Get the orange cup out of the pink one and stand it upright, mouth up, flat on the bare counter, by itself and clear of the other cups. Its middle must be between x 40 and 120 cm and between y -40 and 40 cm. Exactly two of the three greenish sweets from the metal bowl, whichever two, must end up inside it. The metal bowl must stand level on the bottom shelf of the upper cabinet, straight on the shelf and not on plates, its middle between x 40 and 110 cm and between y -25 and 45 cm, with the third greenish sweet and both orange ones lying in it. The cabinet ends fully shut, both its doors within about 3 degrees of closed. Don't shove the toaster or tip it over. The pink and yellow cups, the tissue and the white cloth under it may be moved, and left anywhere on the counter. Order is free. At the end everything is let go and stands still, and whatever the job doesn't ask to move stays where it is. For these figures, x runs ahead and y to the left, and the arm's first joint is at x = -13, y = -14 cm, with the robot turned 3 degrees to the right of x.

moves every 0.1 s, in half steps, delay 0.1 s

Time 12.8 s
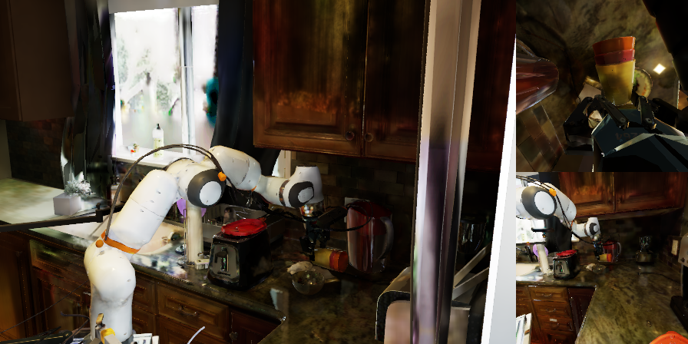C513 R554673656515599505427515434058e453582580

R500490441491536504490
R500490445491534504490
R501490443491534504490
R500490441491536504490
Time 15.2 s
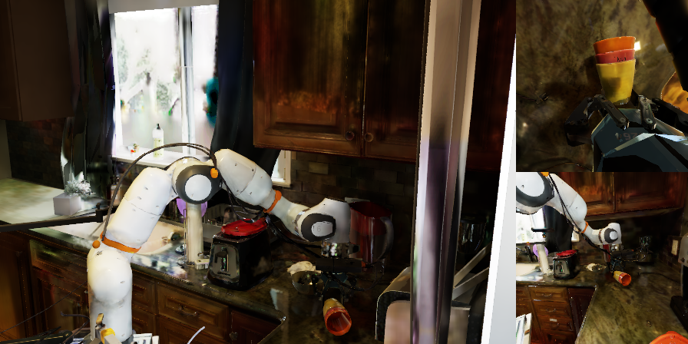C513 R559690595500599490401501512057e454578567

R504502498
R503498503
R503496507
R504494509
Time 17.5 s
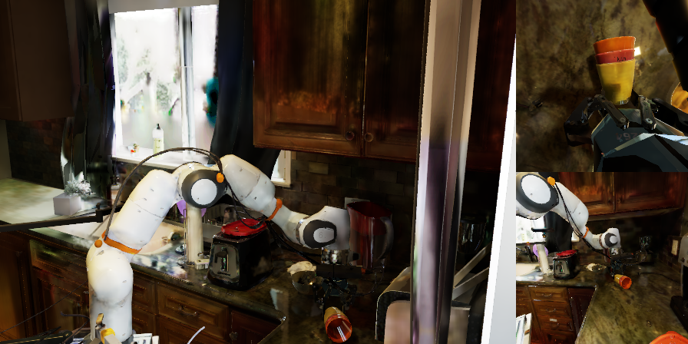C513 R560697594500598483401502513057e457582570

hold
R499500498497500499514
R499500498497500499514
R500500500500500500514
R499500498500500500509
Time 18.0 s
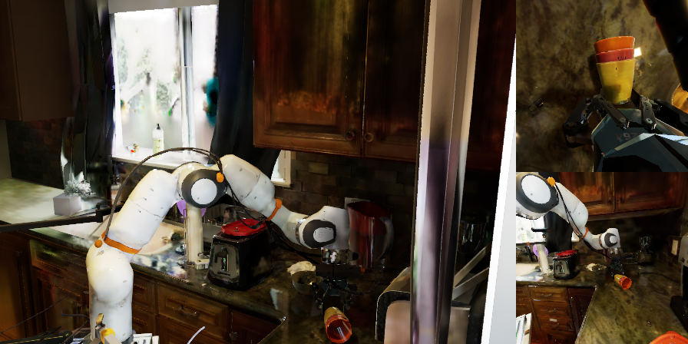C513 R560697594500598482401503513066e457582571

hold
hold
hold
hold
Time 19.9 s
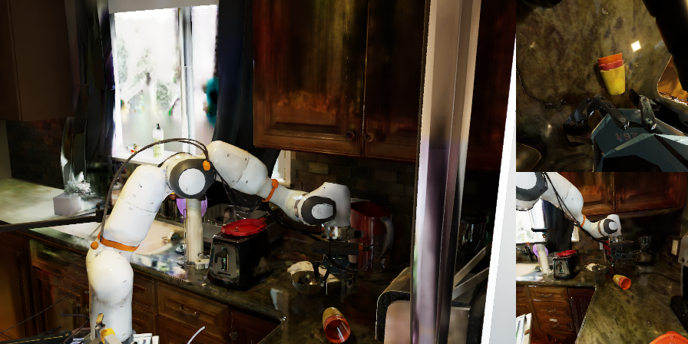C513 R560677592502599485404506529055e450574567

R500494485509534490474
R500494485509534490483
R499492483509534490492
R499492483509532490500
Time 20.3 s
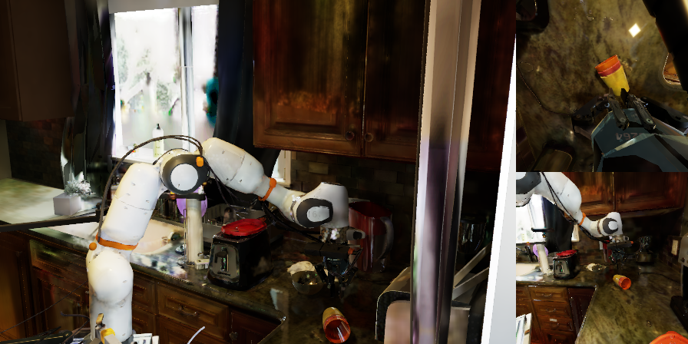C513 R560675588507599490416511553024e447571565

R500492485509532490500
R502494484509534490500
R500492485509534490500
R500492485510534489500
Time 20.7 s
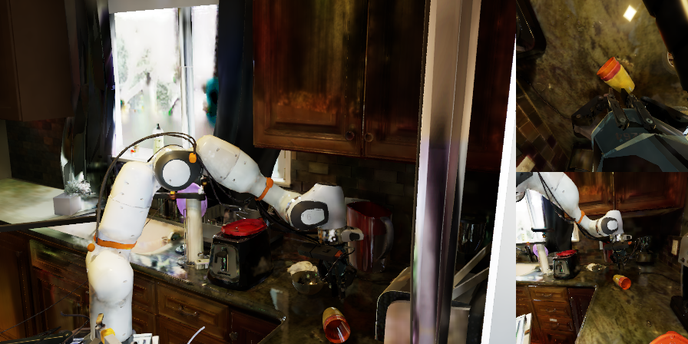C513 R561673584513599493434513574024e443568563

R499492483509534490500
R499492483509534490500
R500492485509534490500
R500492485509534491500
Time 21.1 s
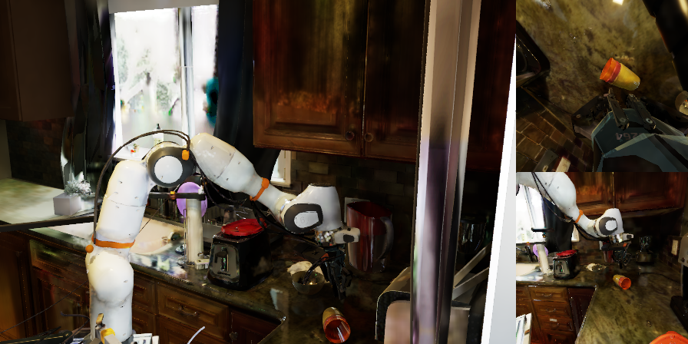C513 R561671580519598496457512589024e439565561

R501494482510534493500
R502494486513532494500
R501498487516532497500
R500500485520532500500
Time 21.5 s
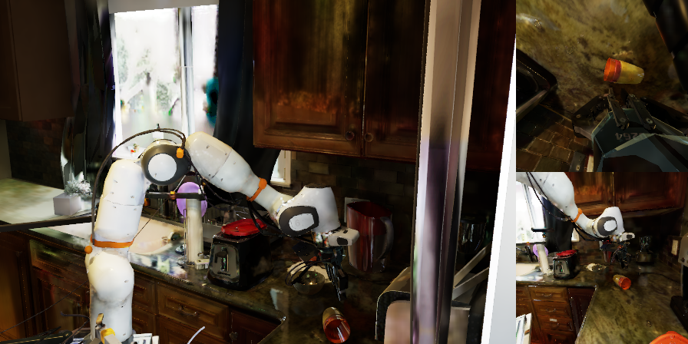C513 R561670576523597498482506598024e437564559

R502500486521530502500
R501500487521528504500
R500502489522528505500
R500502489522528505500
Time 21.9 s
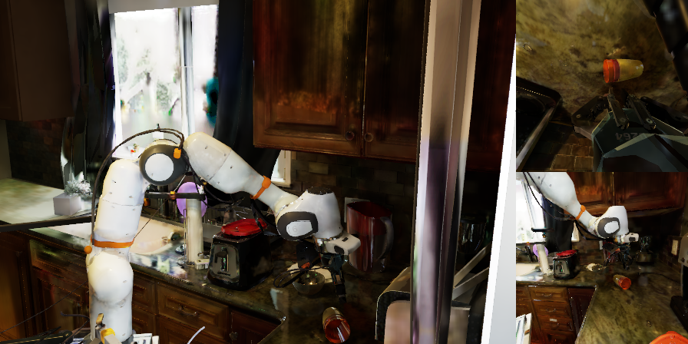C513 R561670572522597508506491599024e437563557

R501502488524528505500
R502502490524528505500
R501502488524528505500
R502502490522528505500
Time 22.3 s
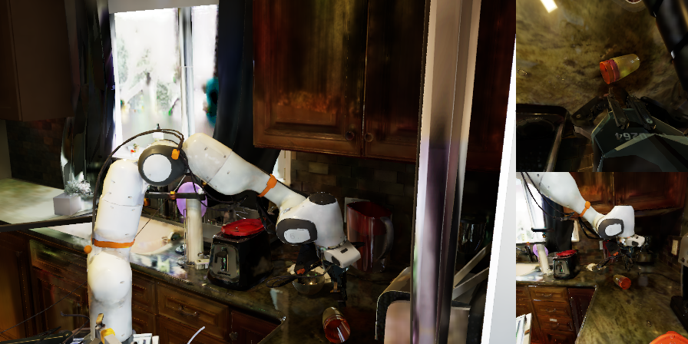C513 R561670569522596519528475593024e437563556

R501502493522526505500
R502502490524526505500
R502502490524528505500
R501504488524528505500
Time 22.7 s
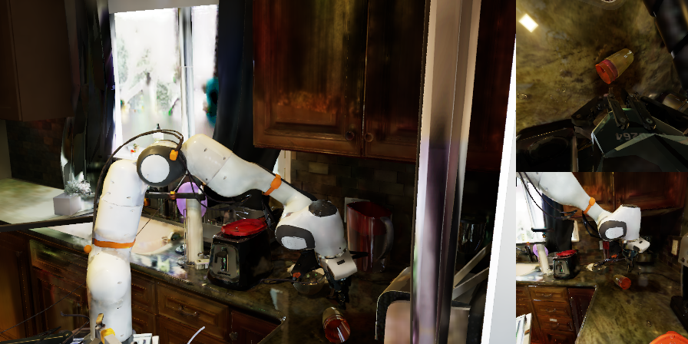C513 R562671566524592530548462579024e437563554

R503502492524528505500
R502500490524528505500
R502500490524528505500
R503500492523528503500
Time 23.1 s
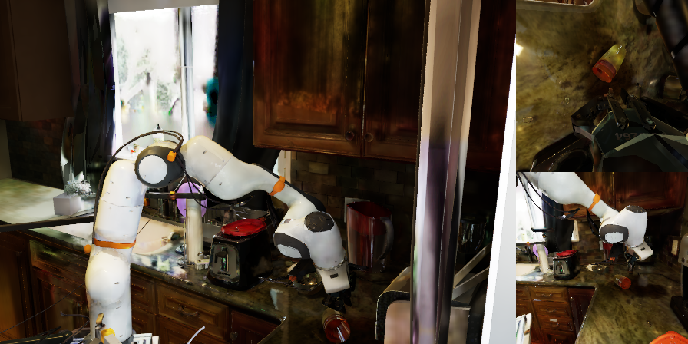C513 R562671563529587540566452558024e438563552

R501500497513514501500
R503500497512514501500
R505500496517522503500
R503500492513516501500
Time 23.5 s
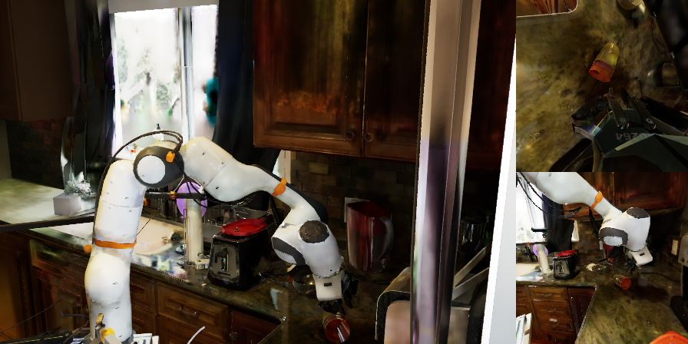C513 R562672561533583545575448541024e437563551

R501500493514516502500
R505498496519522503500
R502500495516516502500
R501500497506506499500
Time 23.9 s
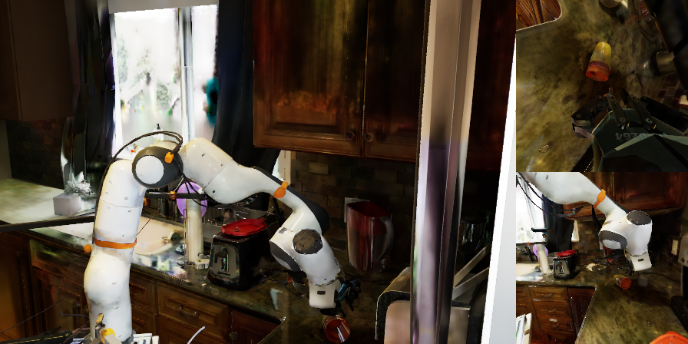C513 R562672559538579549581446524024e437563550

R502496505
R502496505
hold
hold
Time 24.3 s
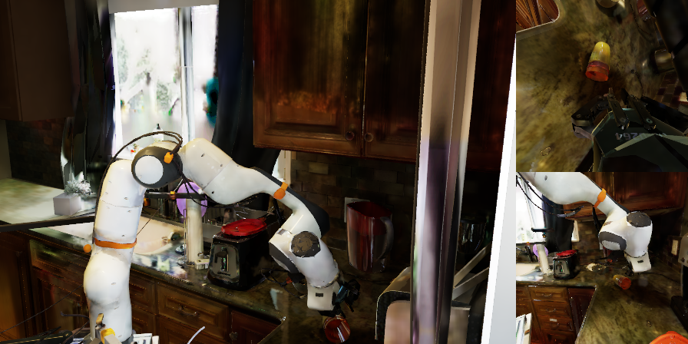C513 R562672559539578549581445522024e438563550

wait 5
R506524513
R508546523500502500500
R511562526
R512552523
R511528515500502500500
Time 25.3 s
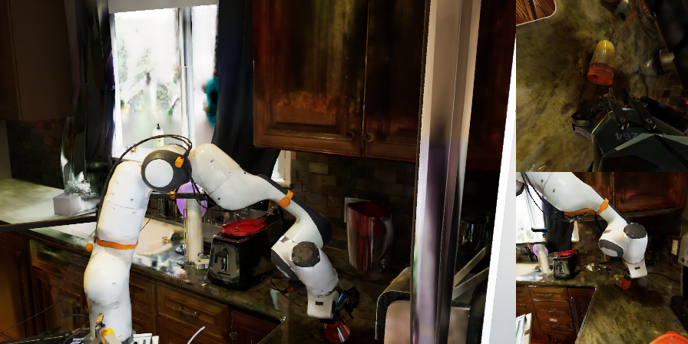C513 R563681563539578549581446521024e442566552

R509524509
R508522512
R508524514
R507520510499502498500
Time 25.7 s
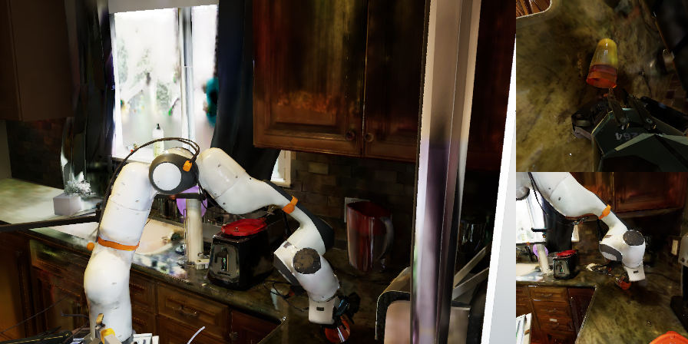C513 R565686566539578549581446521024e446568553

R504510505
R504508505
R503508507
R507512510
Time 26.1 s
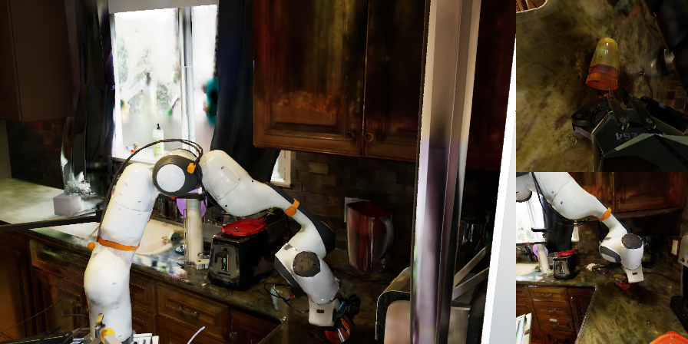C513 R566688568540577549581445520024e447569554

R507512510
R508510508
R503506503
R502504499
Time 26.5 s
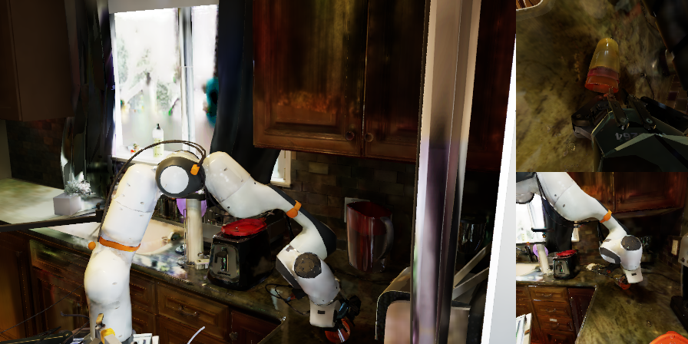C513 R566690570540577549581445520024e448570555

hold
hold
R502502499498502501476
R502502499498502501476
R501502502498500501478
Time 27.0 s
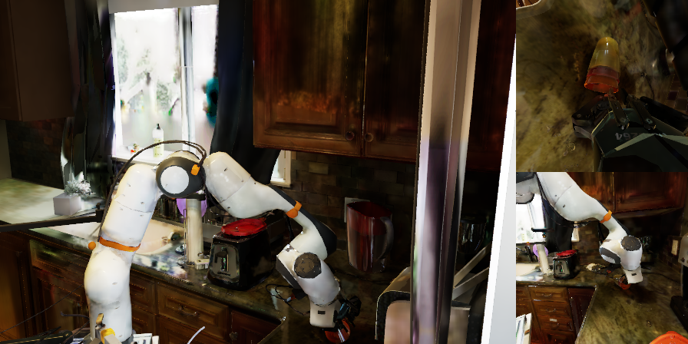C513 R567690570541578548581445520017e449571555

R500502500500500500488
hold
hold
hold
